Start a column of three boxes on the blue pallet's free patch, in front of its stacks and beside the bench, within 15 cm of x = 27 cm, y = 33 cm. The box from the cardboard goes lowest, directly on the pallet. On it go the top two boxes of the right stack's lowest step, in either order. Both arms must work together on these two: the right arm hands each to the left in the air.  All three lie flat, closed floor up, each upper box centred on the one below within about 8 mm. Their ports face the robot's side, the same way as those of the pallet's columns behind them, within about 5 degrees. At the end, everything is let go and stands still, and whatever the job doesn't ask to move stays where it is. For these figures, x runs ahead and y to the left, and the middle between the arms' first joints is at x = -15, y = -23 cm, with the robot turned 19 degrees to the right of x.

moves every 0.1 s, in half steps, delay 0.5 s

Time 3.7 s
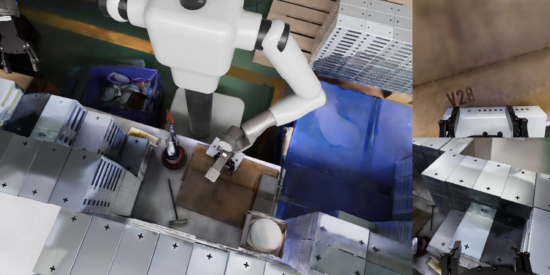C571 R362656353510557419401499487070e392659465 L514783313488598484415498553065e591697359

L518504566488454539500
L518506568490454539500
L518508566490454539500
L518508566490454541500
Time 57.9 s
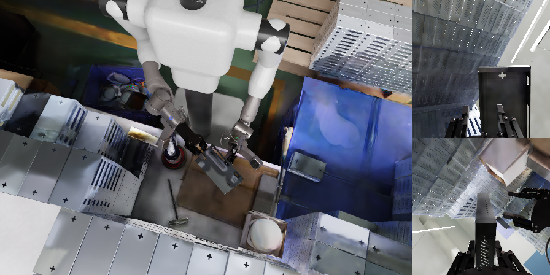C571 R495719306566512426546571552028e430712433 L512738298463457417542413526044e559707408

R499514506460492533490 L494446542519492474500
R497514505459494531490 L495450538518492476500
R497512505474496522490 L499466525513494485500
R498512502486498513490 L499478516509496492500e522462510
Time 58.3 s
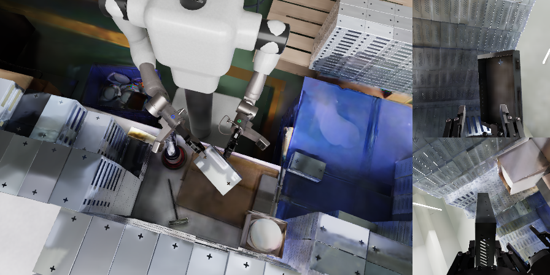C571 R494720307567505426524593528028e422712431 L514733309463480409519403513054e564692425

R500504500493498506490 L500492508505498495500e522484498
R498506502 L497496505
R498504502e505500505
R498504502e507500505
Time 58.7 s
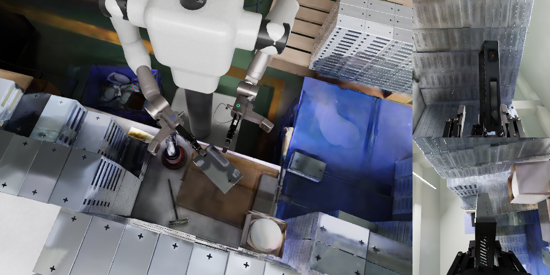C571 R494722308570499428503600502028e416712429 L513724316465498406502400502054e568678435

hold
R500504502
hold
hold
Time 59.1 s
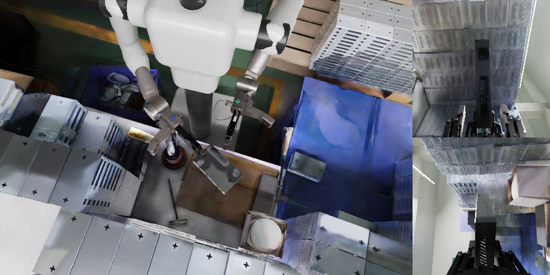C571 R494722308570499429501600499028e415712428 L513723316466500406500400500054e570674436

hold
hold
hold
L493498487500500500492
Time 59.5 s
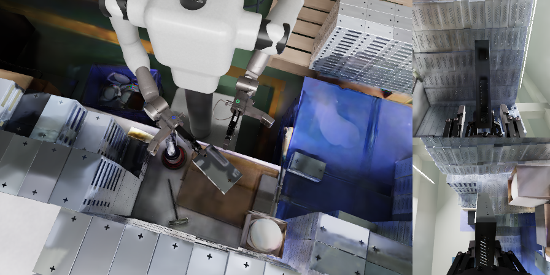C571 R494723308570499429501600499028e416712428 L513723316466500406500400500054e570674436

L484498473500500500492
L482494463498500500490
L483494458498498502494
L484494460e503538475
L485494464e509536474
L489496476
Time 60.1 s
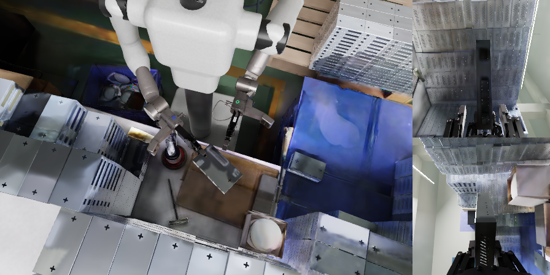C571 R494723308570499429501600499028e416712429 L512724314466502406499400499048e570676435

L494498483
L496500493498502500460
L499498496498500500460
L500498498500500498471
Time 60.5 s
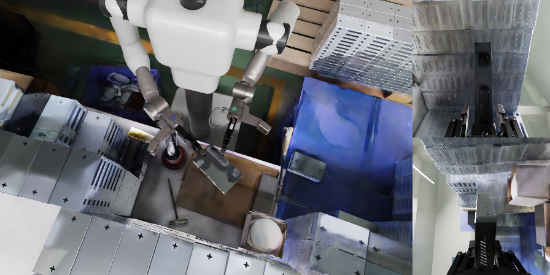C571 R494723308570499429501600499028e416712429 L509723307467501406500400499043e569683432

L500500498500500498473
L500500498500500500473
L500500500500500500473
hold
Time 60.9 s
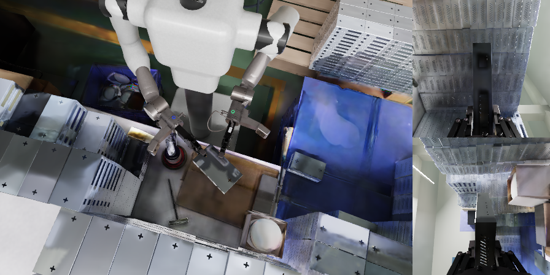C571 R494723308570499429501600499028e416712429 L509723305467501406500400499028e570685430

hold
hold
hold
R500500500500500500522
R500500500500500500522
R500500500500500500519
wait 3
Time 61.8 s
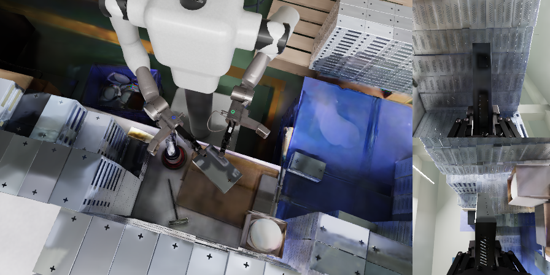C571 R494723308570499429501600499030e416712429 L508723305466501406500400499028e570685430

hold
R496500503500500502506
R493500507500500502507
R483502518500500500519
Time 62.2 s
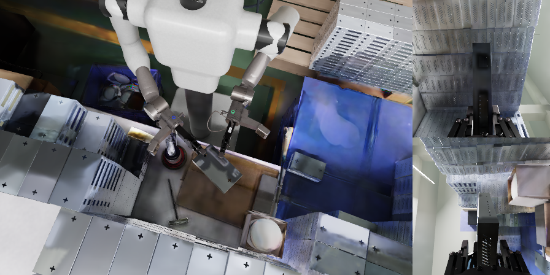C571 R494723308570499429501600499049e416712429 L508723305466501406500400499028e570685430

R474506524500500500516
R461506539500500502509 L517506503
R451506551 L532512506502498498490
R461508541 L568530515505494495490
R475508528 L594540522507492494490
R488502513 L616552527511492492490
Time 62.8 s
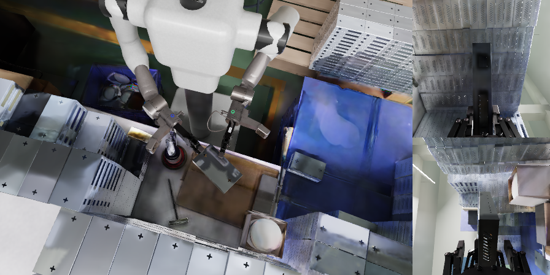C571 R491722310570498429501600498068e413710432 L508723305466501406500400499028e570685430

R495504505 L626552529511492492490
L633554530512492489490
L635554530512490489490
L633554530510490490490
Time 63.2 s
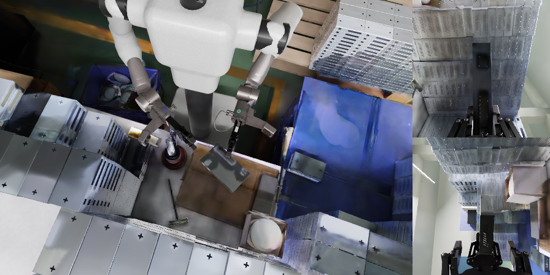C571 R484722318570499429500600498069e408706437 L521727307470503405499400497028e573680431

L633554530511490492490
L635554530511490492490
L634552528511490492490
L636552527511490492490
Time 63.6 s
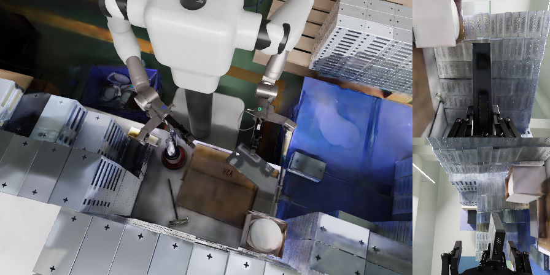C571 R483723318570499429500600498069e407705438 L547737313477511403495401490028e579672432

L636550527511492492490e506510491
L636550527511490492490e504518489
L640546525508488490490
L636550525509488492490
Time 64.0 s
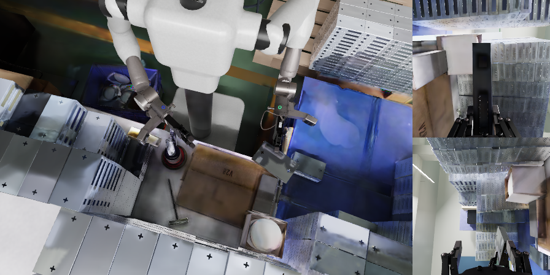C571 R483723318570499429500600499069e407705438 L573747319484518403492402483028e582668431

L633552522509488492490
L603574514511488492490
L576594503513488491490
L537606492511490492490
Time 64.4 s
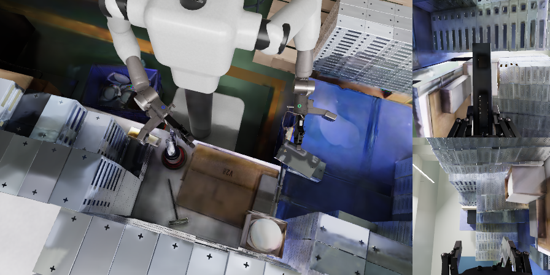C571 R483723318570499429500600499069e407705438 L599757325492526404488404475028e585671428

L520608488509490492490
L509590486507490496490
L508572488505490497490
L507548493504494497490
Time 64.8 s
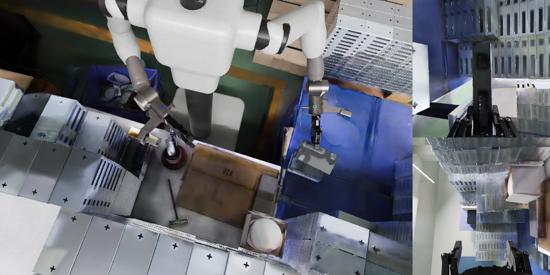C571 R483723318570499429500600499069e407705438 L620772329501534406486407466028e588679420

L503532495
L505514497
L504504497
Le493502506
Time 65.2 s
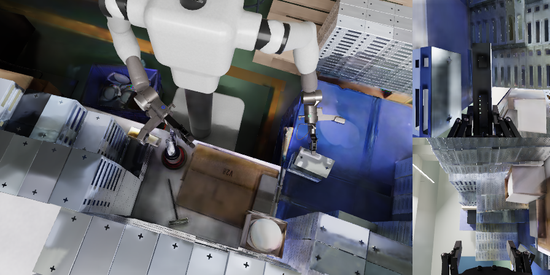C571 R483723318570499429500600499069e407705438 L623791327509539408484410460028e585691412

hold
L506500499
L504500499
hold
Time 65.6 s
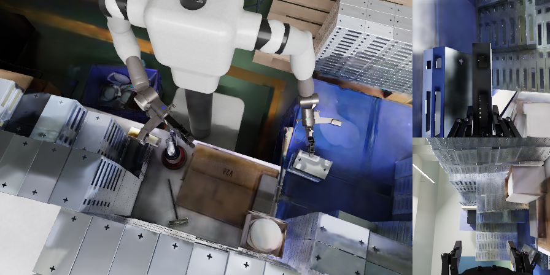C571 R483723318570499429500600499069e407705438 L623795327510539409484410459028e584696408

hold
hold
hold
hold
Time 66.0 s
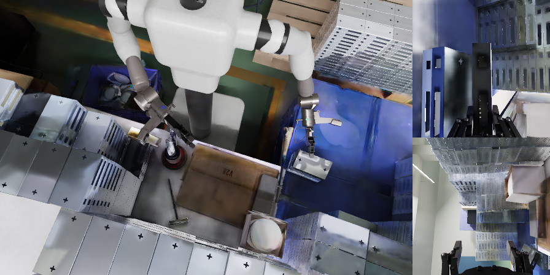C571 R483723318570499429500600499069e407705438 L623795327509539409484410460028e583696408

hold
hold
L500504500
L500510500
L498514500
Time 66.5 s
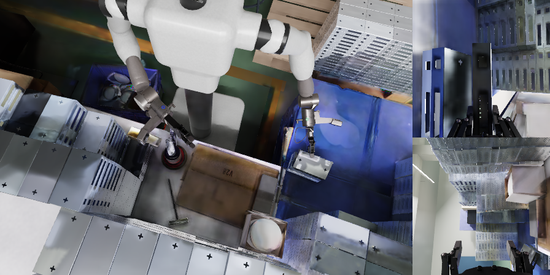C571 R483723318570499429500600499069e407705438 L624794326510539409484410460028e583696408

L494518501502502500490
L496514499
L498506498
L498502498500500500514
L496498501500500500508
L496496499502502500514
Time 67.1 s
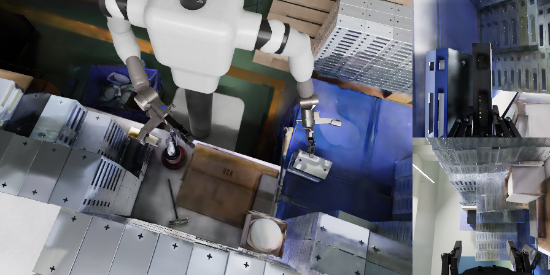C571 R483723318570499429500600499069e407705438 L624797327510540409484410459028e583698406

L498496502504500499507
L501498504505500497512
L503500504507500496508
L501506506509500496510
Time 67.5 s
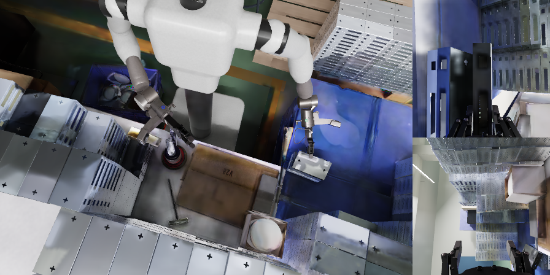C571 R483723318570499429500600499069e407705438 L623797326509539409483410460036e583698405

L501508504507500496506
L501508504507500496506
L501510504507500496500
L499504504
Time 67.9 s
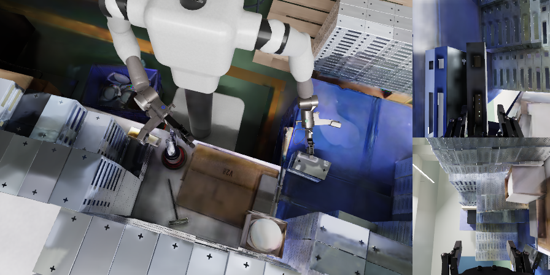C571 R483723318570499429500600499069e407705438 L623797326510543410482412456048e583697407

L499502504
L499502504
L501502504
hold
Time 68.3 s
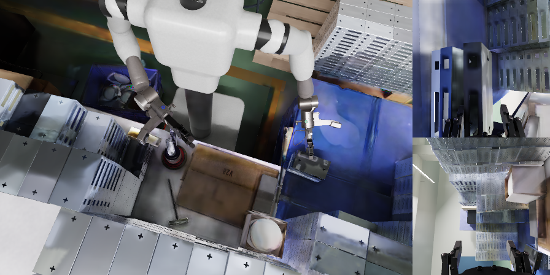C571 R483723318570499429500600499069e407705438 L623799326511547413480415451056e583696408

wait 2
L501504504
L501506504
L501504504
L500504502
L501502504
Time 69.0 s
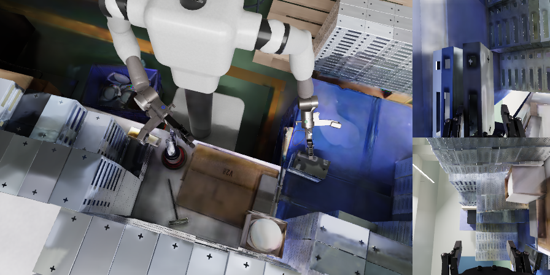C571 R483723318570499429500600499069e407705438 L623799326511548413480415451056e583695409

L501502504
L504500507
L504502509
L504500509
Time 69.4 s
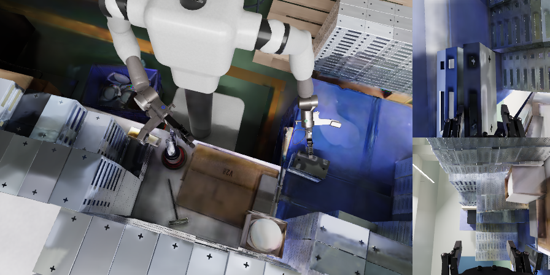C571 R483723318570499429500600499069e407705438 L624800328512548413480416451056e583696408

L504500511
L507498515
L508498521
L508492519
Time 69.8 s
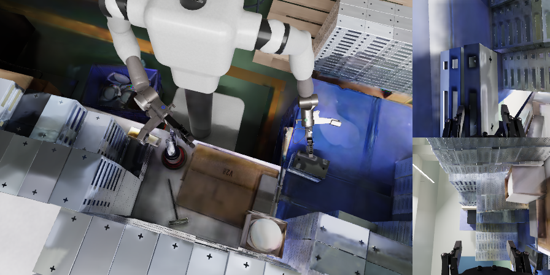C571 R483723318570499429500600499069e407705438 L625800330512548413480415451056e583696408

L507486515
L506472511
L506464511
L504452509
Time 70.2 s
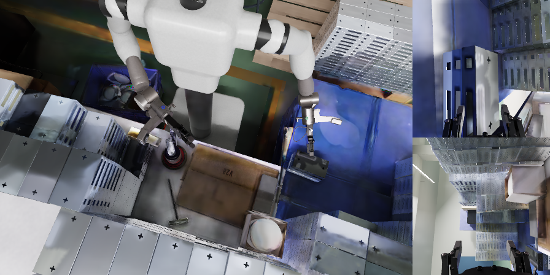C571 R483723318570499429500600499069e407705438 L626800332511548413480415451056e584695409

L504448507
L503460505
L501474506
L501488504
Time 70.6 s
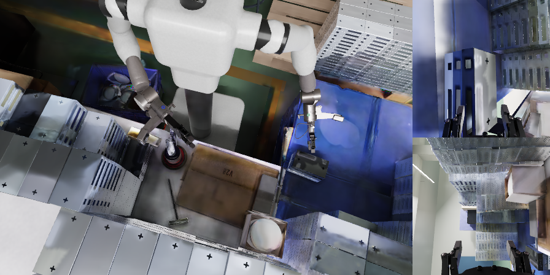C571 R483723318570499429500600499069e407705438 L627795335511548413480415451056e585691413

L501496504
hold
hold
hold
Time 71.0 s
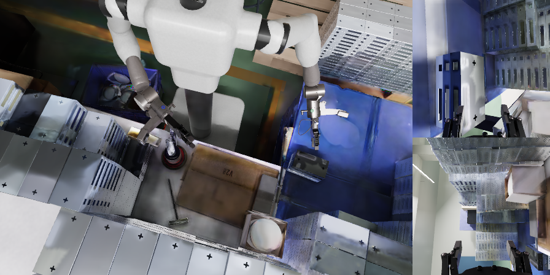C571 R483723318570499429500600499069e407705438 L627787335511548413479415451056e586685418

hold
hold
hold
hold
